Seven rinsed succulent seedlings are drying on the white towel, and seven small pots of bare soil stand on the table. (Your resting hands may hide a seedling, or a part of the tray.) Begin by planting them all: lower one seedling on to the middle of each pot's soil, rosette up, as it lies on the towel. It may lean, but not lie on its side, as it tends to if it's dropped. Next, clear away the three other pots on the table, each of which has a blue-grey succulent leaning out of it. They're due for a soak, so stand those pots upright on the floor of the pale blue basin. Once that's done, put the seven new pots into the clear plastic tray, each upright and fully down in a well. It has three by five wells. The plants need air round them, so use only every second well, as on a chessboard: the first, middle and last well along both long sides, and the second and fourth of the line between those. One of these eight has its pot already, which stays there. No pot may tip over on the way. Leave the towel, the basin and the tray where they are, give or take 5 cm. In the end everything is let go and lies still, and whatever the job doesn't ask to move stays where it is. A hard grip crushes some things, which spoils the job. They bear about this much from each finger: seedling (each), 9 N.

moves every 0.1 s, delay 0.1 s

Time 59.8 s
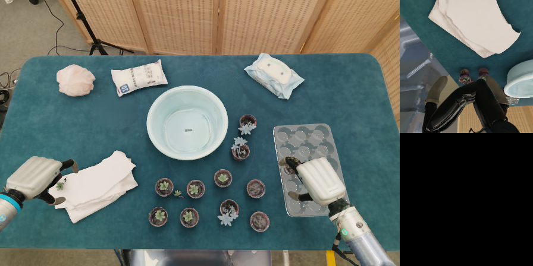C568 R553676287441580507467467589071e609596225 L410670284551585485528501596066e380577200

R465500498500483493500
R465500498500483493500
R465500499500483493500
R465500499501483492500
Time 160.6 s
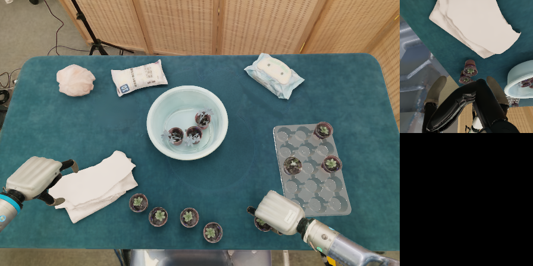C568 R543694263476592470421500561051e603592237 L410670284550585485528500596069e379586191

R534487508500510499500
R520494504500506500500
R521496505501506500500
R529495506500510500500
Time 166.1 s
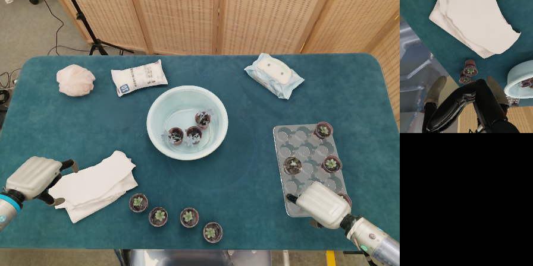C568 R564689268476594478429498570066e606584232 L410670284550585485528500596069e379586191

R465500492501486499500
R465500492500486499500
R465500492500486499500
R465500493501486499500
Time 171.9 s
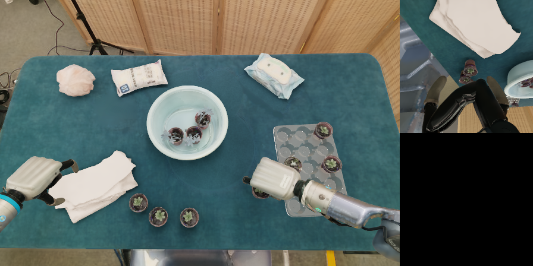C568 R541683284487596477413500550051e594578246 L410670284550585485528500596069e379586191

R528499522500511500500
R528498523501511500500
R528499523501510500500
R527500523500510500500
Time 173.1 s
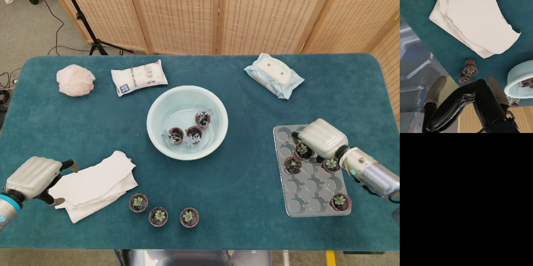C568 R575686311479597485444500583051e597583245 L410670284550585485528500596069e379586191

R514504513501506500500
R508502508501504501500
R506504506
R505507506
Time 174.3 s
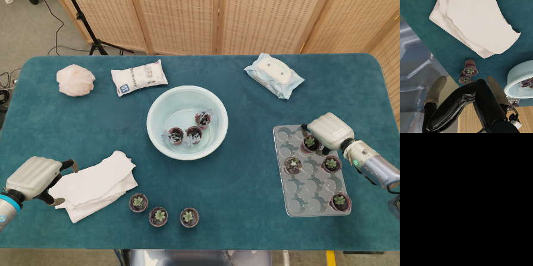C568 R583693318477596487452500588051e595593246 L410670284550585485528500596069e379586191

hold
hold
R501507499
R501514498
R500520498
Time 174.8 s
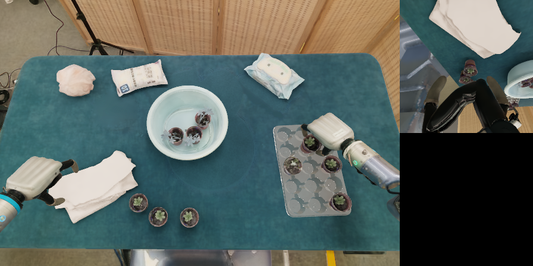C568 R583695318477597488452500588051e595595246 L410670284550585485528500596069e379586191

R499520499
R499515499
R500509499
R500504500500500500529
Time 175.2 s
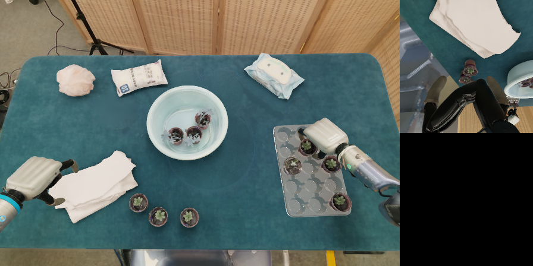C568 R583701318477596488452500588051e594602246 L410670284550585485528500596069e379586191

R500501500500500500529
R500500500500500500514
R500500500500500500505
hold
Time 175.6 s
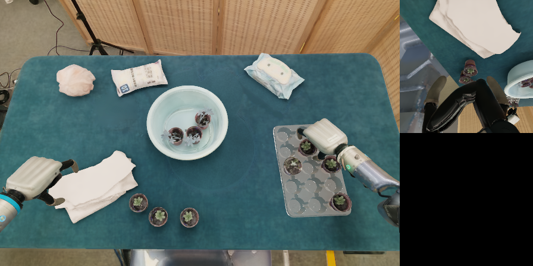C568 R583702318477596488452500588066e594603246 L410670284550585485528500596069e379586191

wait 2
R500496500
R500492500
R493481496
R484473493500499500500
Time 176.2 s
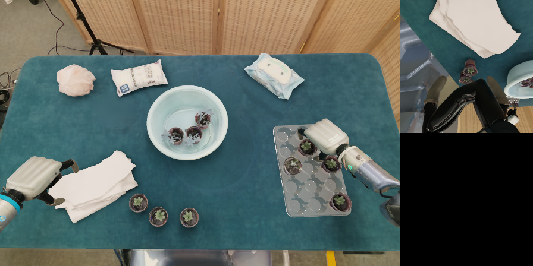C568 R583700317478597487452501587066e595600246 L410670284550585485528500596069e379586191

R475476491500497501500
R472483488500494501500
R481492491499496501500
R481493492500496501500
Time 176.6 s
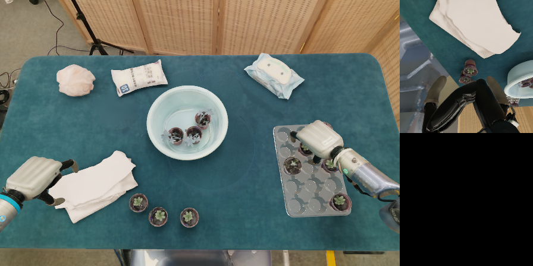C568 R573692312478596485446501584066e596589246 L410670284550585485528500596069e379586191

R473494487499493501500
R467493485499492502500
R469494485500492501500
R468495484499492501500
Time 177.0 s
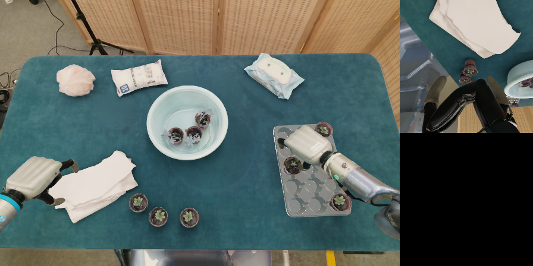C568 R564691306479596482439501579066e595586246 L410670284550585485528500596069e379586191

R468495485499492502500
R468496485499492502500
R468498484499492501500
R468498485500492501500
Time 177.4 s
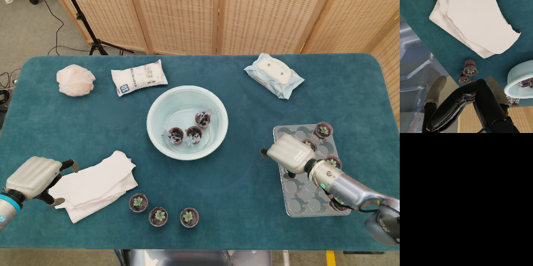C568 R551690299480595478430502572066e594585248 L410670284550585485528500596069e379586191

R469498484499493501500
R467499483499493501500
R468499484499492502500
R468499483498492502500
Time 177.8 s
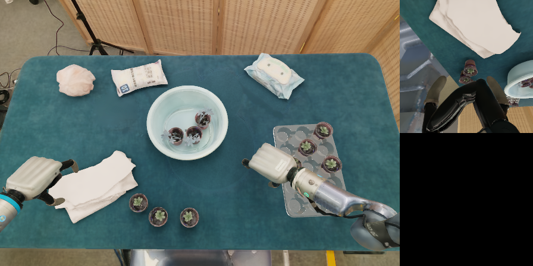C568 R539689293481595475423501563066e592584250 L410670284550585485528500596070e379586191

R468499483499492501500
R467499483499492501500
R468499483499493501500
R467499483498492502500
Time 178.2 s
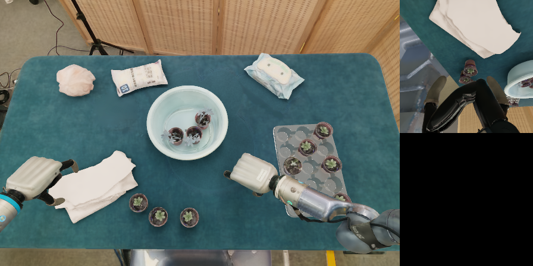C568 R525689285484595472415501553066e588586253 L410670284550585485528500596070e379586191

R467499483498492502500
R468500483499492501500
R467500482498492501500
R468500483499492501500
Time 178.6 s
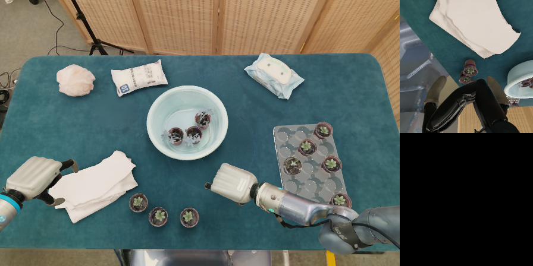C568 R513690279486594468410501544066e584587256 L410670284550585485528500596070e379586191

R468501483499492501500
R468502482498493501500
R471502484499493501500
R480501489499495501500
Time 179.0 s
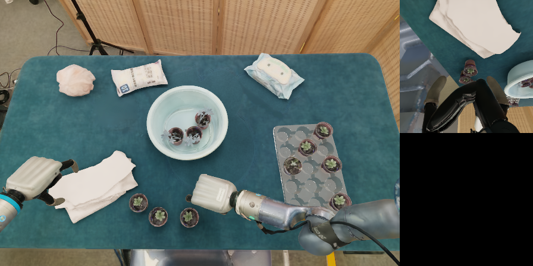C568 R501690272488593466406501534066e578590259 L410670284550585485528500596070e379586191

R485503492
R486504494500499501500
R486504492
R488503495500499500500
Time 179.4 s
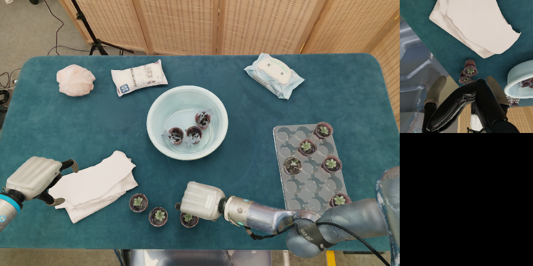C568 R495692268489593464405500530066e574593261 L410670284550585485528500596070e379586191

R490502496
R491501496500499501500
R492502496
R493501497500499500500
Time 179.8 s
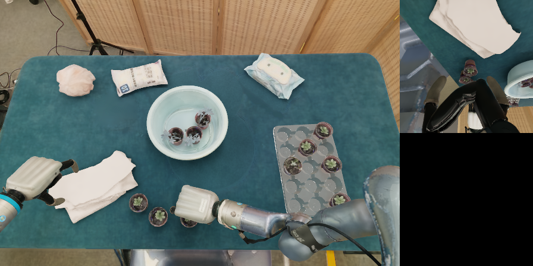C568 R491693266489593464404500529066e571595262 L410670284550585485528500596070e379586191

R493501498
R493501498
R496501498
R498499500
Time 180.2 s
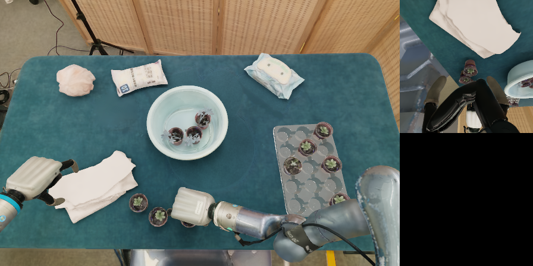C568 R489694265490593464404501528066e569596262 L410670284550585485528500596070e379586191

R499499501
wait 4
R498506501500499501500
R498514501
R500519499
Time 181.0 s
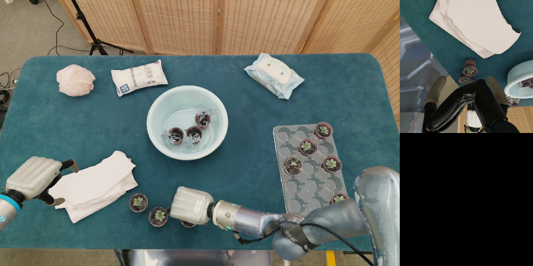C568 R488696266489593464404499528066e569598262 L410670284550585485528500596070e379586191

R501520498
R502515498
R502510498
R501505499500500499468
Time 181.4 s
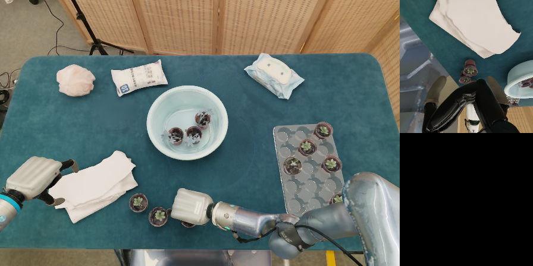C568 R488702266489593464404499528066e568604261 L410670284550585485528500596070e379586191

R501502498500500499468
R501501498499500500490
R501501498499500500495
R501501499500500500495
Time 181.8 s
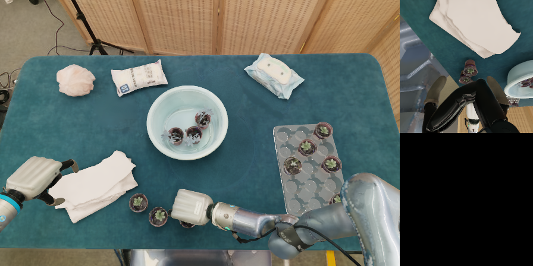C568 R488703265489593464404500528051e568604261 L410670284550585485528500596070e379586191

R501501499500500500495
R501496499500500500505
R501492499
R508480503
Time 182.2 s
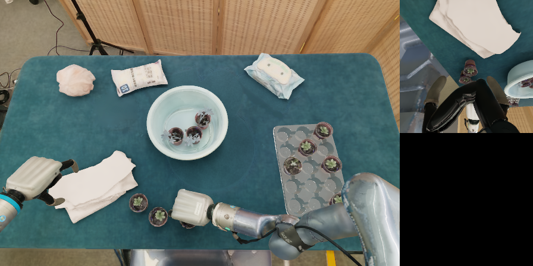C568 R489702265489593464404500528051e569603261 L410670284550585485528500596070e379586191

R514470505500501500500
R523474509501505500500
R529482509500508500500
R522491506500506500500
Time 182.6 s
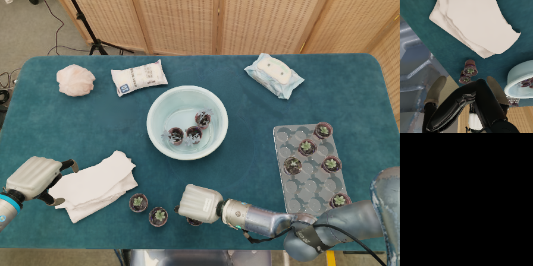C568 R496692267488593464405500532051e575594260 L410670284550585485528500596070e379586191

R522494506500506500500
R529493507500508500500
R536494510500511500500
R520496505500506501500
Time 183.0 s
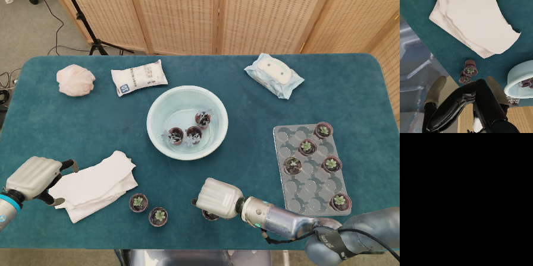C568 R507689270484593466409500542051e582590257 L410670284550585485528500596070e379586191

R520497505500506500500
R529496507501508500500
R536497509500510500500
R535498508500509500500
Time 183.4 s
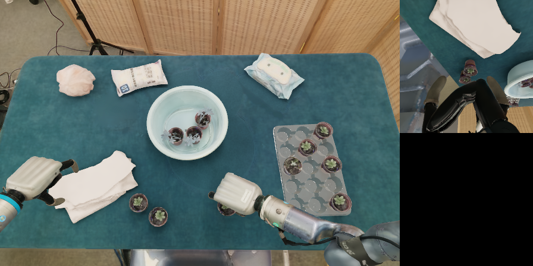C568 R518688273480593468415500552050e589588252 L410670284550585485528500596070e379586191

R535499509501509500500
R536500510501510499500
R535500509500510499500
R535499509500510500500
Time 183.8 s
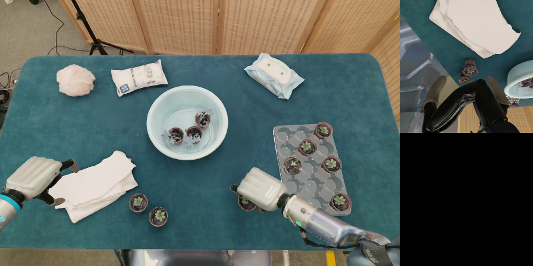C568 R534688276475592471424500565050e596585246 L410670284550585485528500596070e379586191

R536500509501509500500
R536500509501509500500
R535500509500510499500
R535500509500510499500
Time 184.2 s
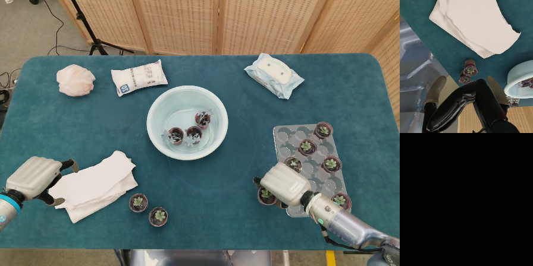C568 R546688280472592474432500574050e599584242 L410670284550585485528500596070e379586191

R536500510501510500500
R537501509501509500500
R535501508500509500500
R535502509500509499500
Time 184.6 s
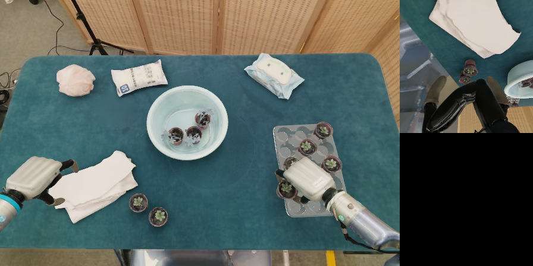C568 R561688283468592478444500583050e602583238 L410670284550585485528500596070e379586191

R534502509501509499500
R532502508501509499500
R521501505500506500500
R516503504500503500500
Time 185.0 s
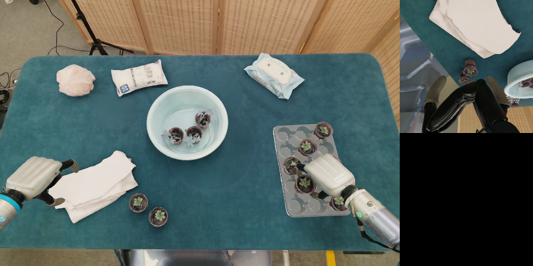C568 R573689287466593483454500589050e604584235 L410670284550585485528500596070e379586191

R516505504500502500500
R515506502
R512505502500501500500
R509504501
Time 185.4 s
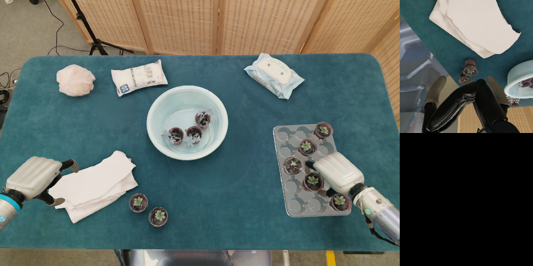C568 R580691288466592484457500590050e604585235 L410670284550585485528500596070e379586191

R507503501500501500500
R506503501
R507503501
R507503501500501500500
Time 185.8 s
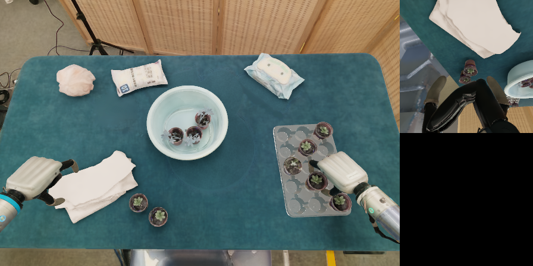C568 R583692289465592484458500591050e605587235 L410670284550585485528500596070e379586191

R506502501
R503501500
hold
hold
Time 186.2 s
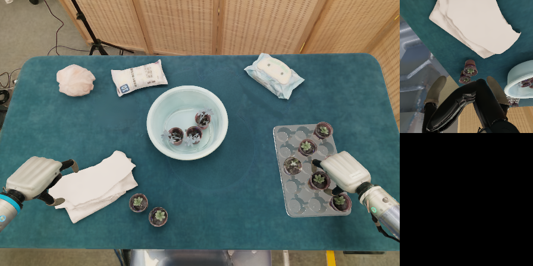C568 R584693290465593485459500591050e605588234 L410670284550585485528500596070e379586191

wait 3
R500508499
R500515498
R499519498
R499519500
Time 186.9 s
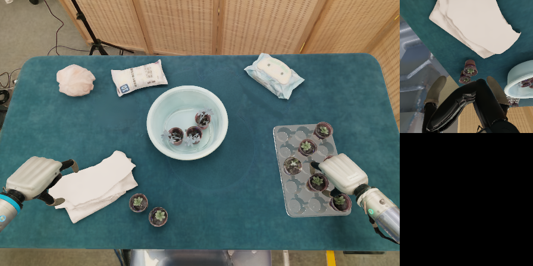C568 R585698289465592484459500591050e605592234 L410670284550585485528500596070e379586191

R499514500
R500509500
R500504500500500500530
R499501500500500500530
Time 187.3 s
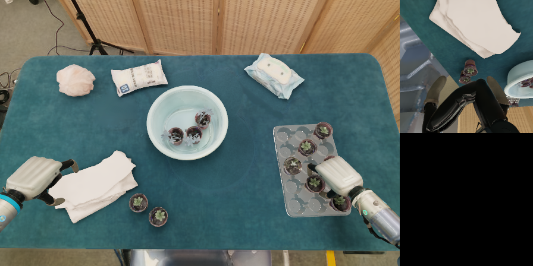C568 R585702289465593485459500591055e605597234 L410670284550585485528500596070e379586191

R499500500500500500514
R499500500500500500505
hold
hold
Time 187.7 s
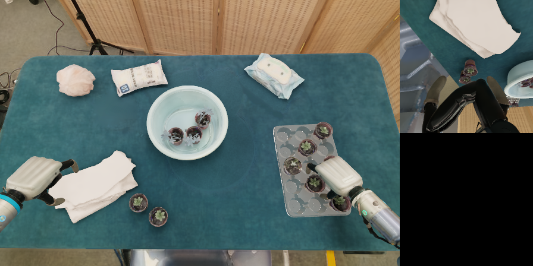C568 R584702289465593485459500591066e605596234 L410670284550585485528500596070e379586191

hold
R500496501
R500492500
R492481499
R482473498500499500500
R473477498501495500500
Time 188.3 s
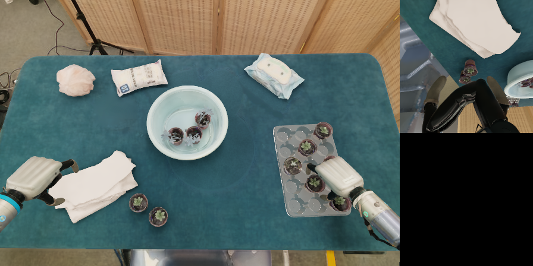C568 R582697288466593484459500591066e605592234 L410670284550585485528500596070e379586191

R470485497501491499500
R479492497500494500500
R479494497501493500500
R472495495501491499500
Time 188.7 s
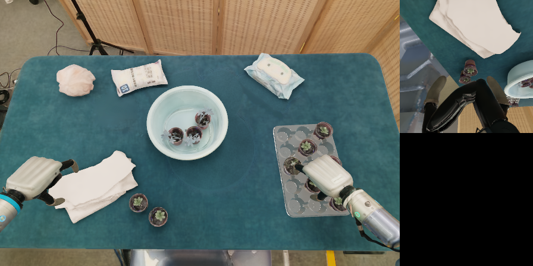C568 R572691286468593482451500587066e604586236 L410670284550585485528500596070e379586191

R464494494501489500500
R465495494501489500500
R465497494501488499500
R464497494501489500500
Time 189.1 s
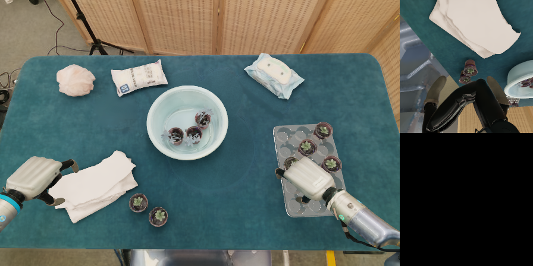C568 R559690284472594479438499579066e602585239 L410670284550585485528500596070e379586191

R463498494501489500500
R463499493501489500500
R464499493501489500500
R465499493501489500500
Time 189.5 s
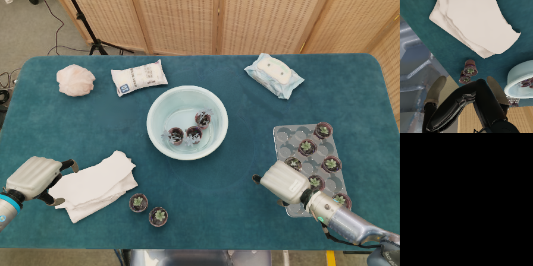C568 R544689281476594476426498568066e598586243 L410670284550585485528500596070e379586191

R464499493501489500500
R464499493501489500500
R464500494500489500500
R464500494500489499500
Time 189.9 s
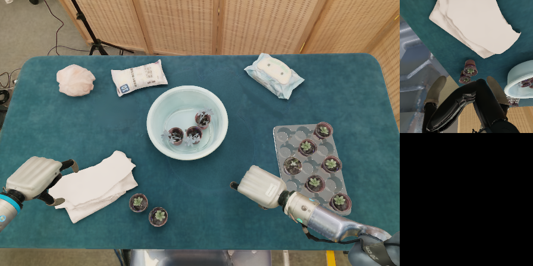C568 R529689278481595474416498555066e593587248 L410670284550585485528500596070e379586191

R465499494501489499500
R464499492501489500500
R464500492501489500500
R464500493501489500500
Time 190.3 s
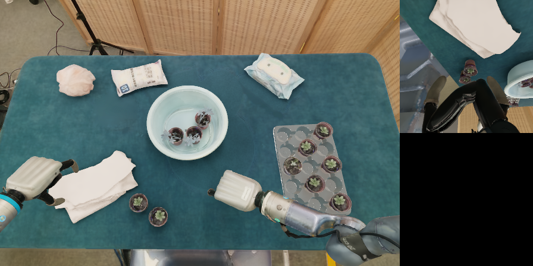C568 R515689275486595473409498541066e586588254 L410670284550585485528500596070e379586191

R465500494501489499500
R465500494501488499500
R465500494501489500500
R465500494502489499500
